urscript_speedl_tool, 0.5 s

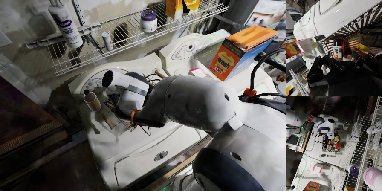R 25 694 441, 47 83 29, -83 53 -17, 82. Camera 825, 0 84 54, 100 0 0

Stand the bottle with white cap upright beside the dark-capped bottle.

speedl(in_tool([-0.005, -0.001, 0.007, 0.02, -0.01, 0.01]), a=5)
rq_move(1)
